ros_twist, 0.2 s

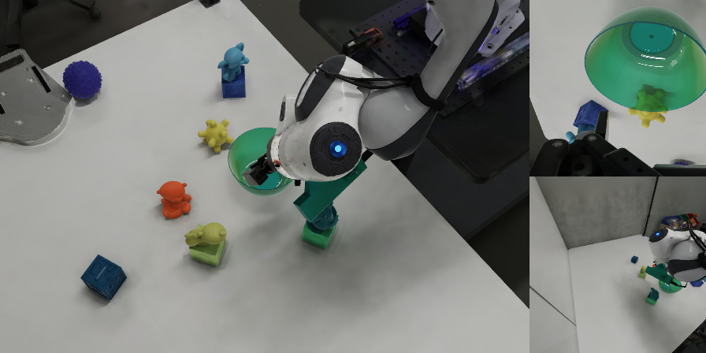R 520 30 165, -11 -56 -82, 97 11 -20, 84. Camera 858 491 1042, -29 -42 -86, -82 58 0

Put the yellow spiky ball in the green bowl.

twist: {linear: {x: 0.033, y: -0.133, z: 0.001}, angular: {x: 0.43, y: 0.25, z: -0.13}}
gripper: {position: 0.084}
